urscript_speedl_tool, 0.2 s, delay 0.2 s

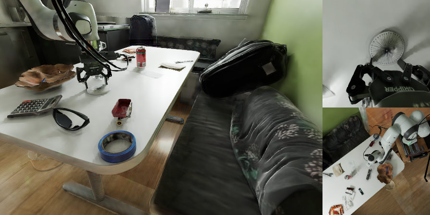R -302 318 705, 0 100 0, -83 0 -55, 88. Camera 317, 2 51 86, 100 -3 0

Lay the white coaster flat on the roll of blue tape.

speedl(in_tool([0.000, 0.000, 0.000, 0.00, 0.00, 0.00]), a=5)
rq_move(2)
